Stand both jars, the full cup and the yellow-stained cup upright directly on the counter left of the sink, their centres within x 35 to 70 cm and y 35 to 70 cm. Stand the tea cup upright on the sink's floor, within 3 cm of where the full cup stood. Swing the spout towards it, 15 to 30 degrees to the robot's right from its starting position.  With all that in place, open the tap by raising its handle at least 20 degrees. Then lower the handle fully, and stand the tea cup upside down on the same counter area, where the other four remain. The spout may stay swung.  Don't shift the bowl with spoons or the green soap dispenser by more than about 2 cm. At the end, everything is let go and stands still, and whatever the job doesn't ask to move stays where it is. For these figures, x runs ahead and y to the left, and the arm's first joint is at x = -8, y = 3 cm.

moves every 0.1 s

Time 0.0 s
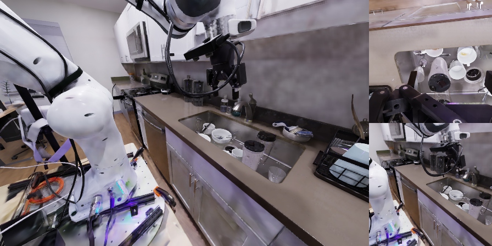C527 R541531354519598498453511587088e415449316

R505505502500498500460
R509510504500497501460
R519520509499494502460
R527528513499491503462
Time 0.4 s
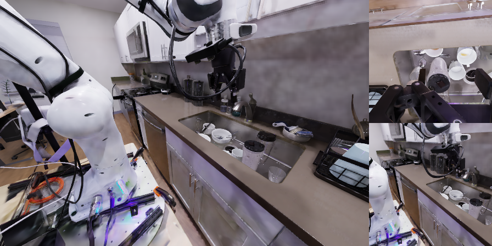C527 R542534355519598497450512586063e418449317

R525525512499492503471
R530526513499492503481
R534526514499491503490
R535525515500490503500
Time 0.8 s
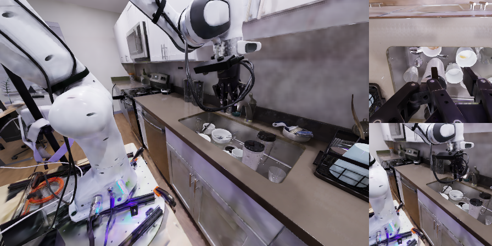C527 R549543358516599497443512582039e428446321

R537528516500490504500
R539530517500490504500
R538529517500490504500
R540530518499490504500
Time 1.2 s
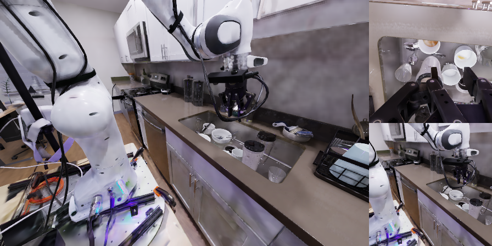C527 R557552362513599498435511576039e441446328

R540531518499489504500
R539530517499490503500
R540531517500489503500
R541532517500489503500
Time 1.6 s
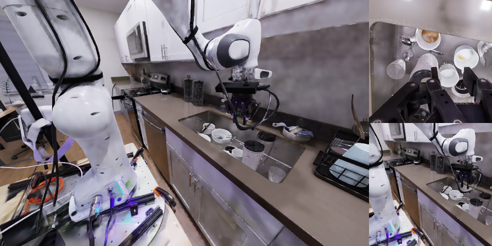C527 R565562366510599497428509569039e454448335

R540530517499490503500
R541530517499490503500
R542531518499490503500
R540530518499490503500
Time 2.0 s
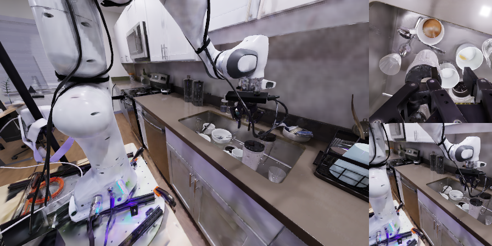C527 R574571370507600497421507561039e466452342

R541532518499489503500
R541532519500489503500
R539531519500490503500
R531522514500493502500
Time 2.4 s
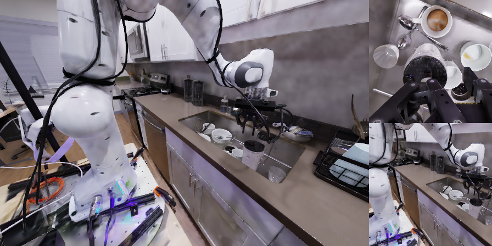C527 R583580375505600496415506553039e477459348

R528518512500494502500
R524514510501495502500
R522512510501495502500
R519511509501495502500
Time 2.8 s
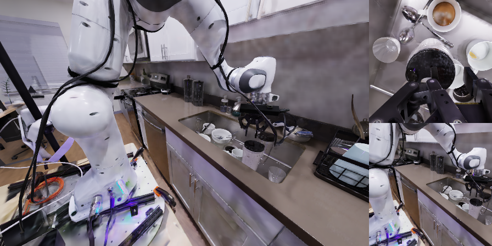C527 R589585377505600495413507549039e483464352

R517510508501496503500
R513506506501497503500
R511505506501498503500
R510504505502498503500
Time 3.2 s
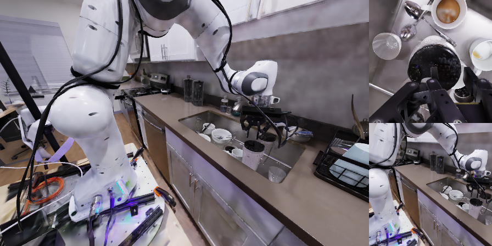C527 R592588378504600494411506546039e487467353

R510504506502497503500
R510505506502497503500
R510504505501498502500
R508502504
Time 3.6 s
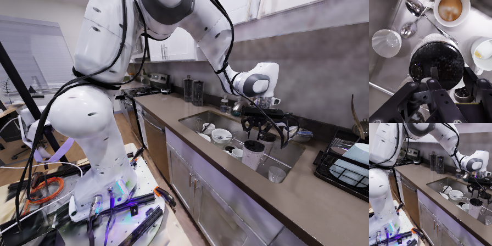C527 R593590379503600494411506544039e488469354

R505501504
R504499503
R503498503
R503498502
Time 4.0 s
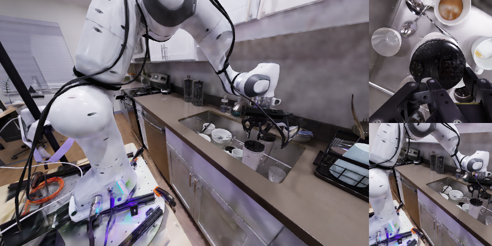C527 R594590380503600495410505544039e489470354

R502499501
hold
hold
hold
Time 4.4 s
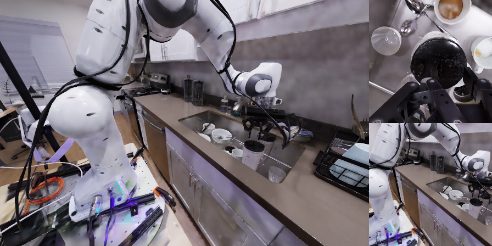C527 R595590380502600496410504544039e490470354

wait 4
R500502501
R501505501500499500500
R501507502
R502509503
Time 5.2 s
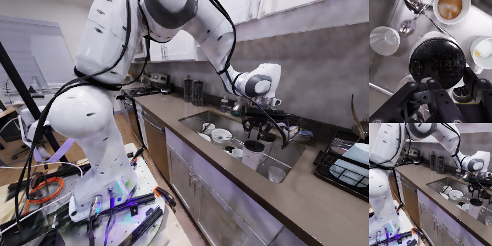C527 R594591380501600495410503543039e490471354

R503510503500498500500
R504511503
R504511502
R504510502
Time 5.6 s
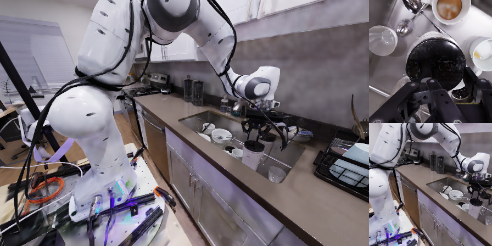C527 R594594381500600495409502542039e491472354

R504510501
R505510501
R505510501
R506510501
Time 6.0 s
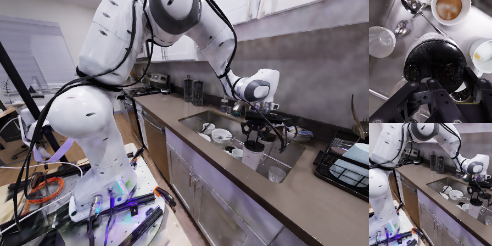C527 R594596380499600495409502542039e492473355

R506511502
R506511502
R505511502
R505511501
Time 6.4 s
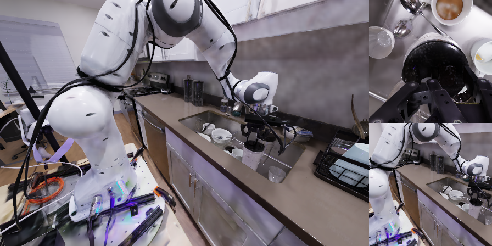C527 R594599381499600495409502542039e493475355

R505510501
R505510501
R505510501
R504512501
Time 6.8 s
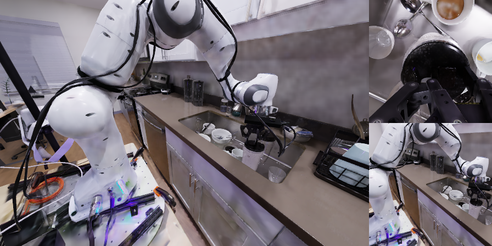C527 R594600381500600495409502542039e494475355

R504515501
R504518501
R500500500500500500500
R500500500
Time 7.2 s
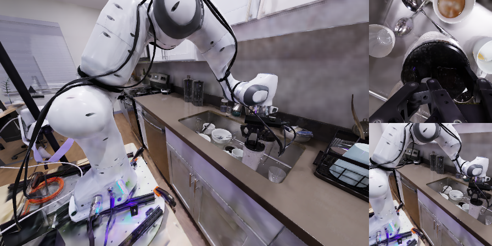C527 R595600381500600495409502542039e494475356

hold
hold
R500500500500500500461
R500500500500500500461
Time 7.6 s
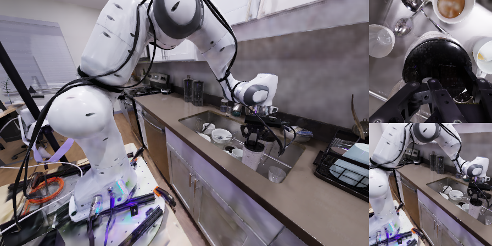C527 R595600381500600495409502542032e494475355

R500500500500500500463
R498501499500500500472
R498502499500500500474
R498502500500500500474
R498502499500500500474
R498502499
R498502499
R498502499
R498502499
R498502499
R498502499
R498502499
R498502499
R498502499
R498502499
R498502499
R498502499
R498493499
R498485499
R497467500
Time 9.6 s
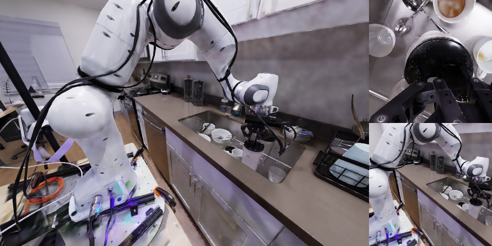C527 R595600381500600495409502542025e494475355

R496449501
R488433510
R479424517
R465428527500498499490
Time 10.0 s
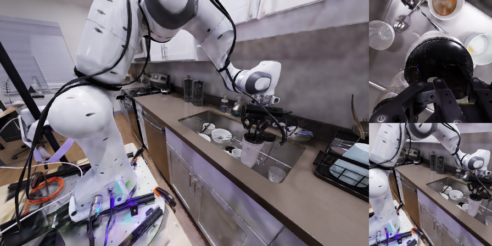C527 R592586385499600497409500541025e489470354

R453436532
R445445534
R442450532497499498490
R442452531497499498490
